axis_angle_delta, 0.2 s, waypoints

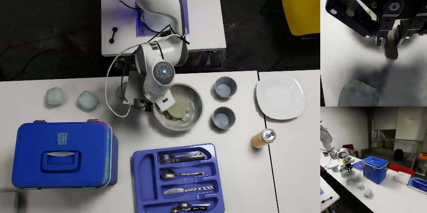R 434 -59 103, -3 -20 -98, 99 -15 0, 19. Camera 789 0 1248, -28 0 -96, 1 100 -1

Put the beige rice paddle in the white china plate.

position: -0.2 0.2 5.8; rotation: 0.99 -0.13 0.01 8.9; gripper: 0.0
